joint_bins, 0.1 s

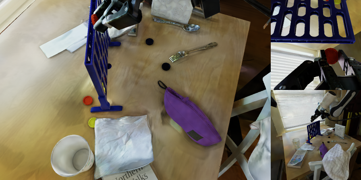R joints 22 27 -9 -110 -35 180 40, 744 224 295, 67 11 -73, -17 99 -1, 29. Camera 657 484 531, 4 -45 -89, -100 -9 0

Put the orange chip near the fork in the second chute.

130 130 125 130 128 129 131 1
